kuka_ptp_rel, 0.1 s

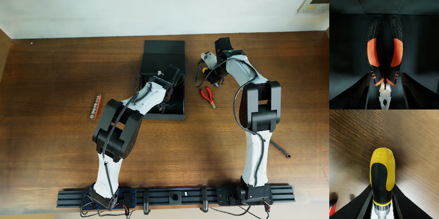R joints 6 138 107 -47 -6 -26, 508 -183 14, 21 12 -97, 53 -85 1, 26. L joints -31 124 86 -38 -7 -27, 400 39 23, 25 -1 -97, -4 -100 0, 50. Camera 23 35 914, 35 0 -94, -3 -100 -1

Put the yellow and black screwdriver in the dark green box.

R: PTP_REL {A1 -0.04, A2 0.08, A3 0.70, A4 -0.83, A5 -0.43, A6 -0.02}
R: GRIP(0.0)
L: PTP_REL {A1 0.00, A2 0.00, A3 0.31, A4 0.00, A5 0.00, A6 0.00}
L: GRIP(50.3)
